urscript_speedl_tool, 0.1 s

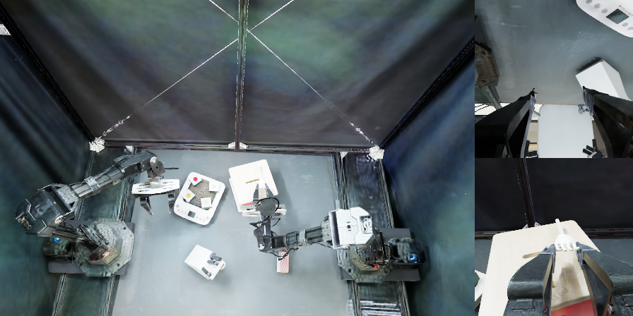R 115 1114 428, -3 8 100, 100 0 3, 21. L -235 1100 329, 6 88 -47, 99 2 16, 49. Camera 1254, 2 90 44, 100 -2 0

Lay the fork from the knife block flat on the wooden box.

speedl(in_tool([0.004, -0.001, -0.001, 0.00, 0.00, 0.00]), a=5) # right
rq_move(222) # right
speedl(in_tool([0.000, 0.000, 0.000, 0.00, 0.00, 0.00]), a=5) # left
rq_move(57) # left
